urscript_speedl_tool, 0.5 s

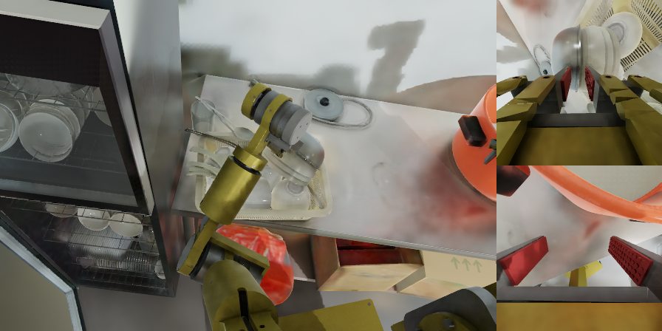R 803 753 547, -1 100 0, 83 0 -56, 83. L 186 719 564, 37 84 40, -56 55 -62, 22. Camera 939, 9 82 56, 99 -10 0

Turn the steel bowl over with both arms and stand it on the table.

speedl(in_tool([0.000, 0.000, 0.000, 0.00, 0.00, 0.00]), a=5) # right
rq_move(0) # right
speedl(in_tool([0.001, -0.003, 0.024, -0.10, 0.05, 0.11]), a=5) # left
rq_move(190) # left
